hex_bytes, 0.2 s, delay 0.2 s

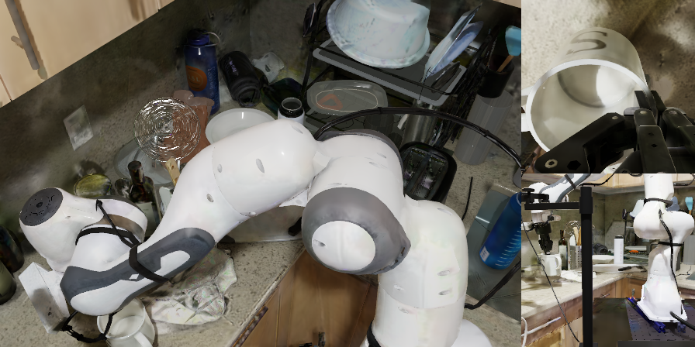R -292 905 475, 9 99 5, -61 1 79, 6. Camera 1206, 0 73 68, 100 0 0

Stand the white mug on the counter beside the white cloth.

83080E8867F4800809FEE
